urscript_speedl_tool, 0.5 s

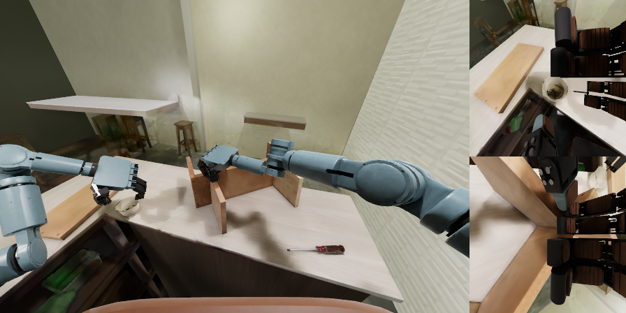R -102 386 489, -2 100 0, 53 1 -85, 0, tips -73 -89 89, -67 -95 101, -41 -92 86, -14 -82 62, 5 -92 53. L -435 416 418, -63 76 12, 57 36 74, 78, tips -76 68 112, -89 155 115, -68 172 112, -12 82 60, 8 92 54. Base. Camera 561, 0 50 86, 100 0 0

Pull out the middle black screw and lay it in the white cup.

speedl(in_tool([0.000, 0.000, 0.000, 0.00, 0.00, 0.00]), a=5) # right
rq_move(255) # right
set_thumb([0.000, 0.000, 0.000]) # right
set_index([0.000, 0.000, 0.000]) # right
set_middle([0.000, 0.000, 0.000]) # right
set_ring([0.000, 0.000, 0.000]) # right
set_little([0.000, 0.000, 0.000]) # right
speedl(in_tool([0.023, -0.015, 0.041, 0.07, -0.23, -0.11]), a=5) # left
rq_move(120) # left
set_thumb([0.000, 0.000, 0.000]) # left
set_index([0.000, 0.000, 0.000]) # left
set_middle([0.000, 0.000, 0.000]) # left
set_ring([0.000, 0.000, 0.000]) # left
set_little([0.000, 0.000, 0.000]) # left
set_base([0.000, 0.000, 0.000])
